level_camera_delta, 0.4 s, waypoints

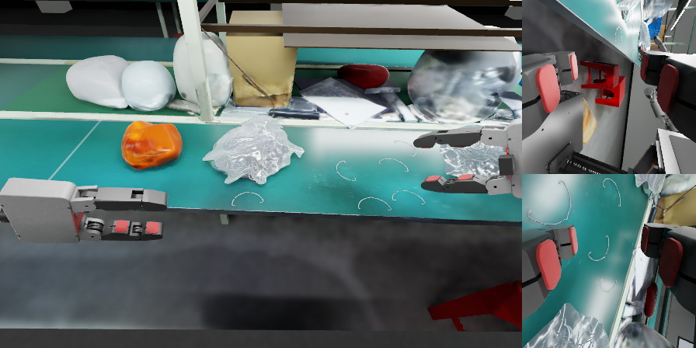R 467 488 511, -61 57 54, -30 -81 51, 106. L -258 532 358, 93 33 19, 33 -94 1, 106. Base. Head 0 46. Camera 580, 0 72 69, 100 0 0

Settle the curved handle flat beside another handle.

R503501516485529546499 L500500500500500500500
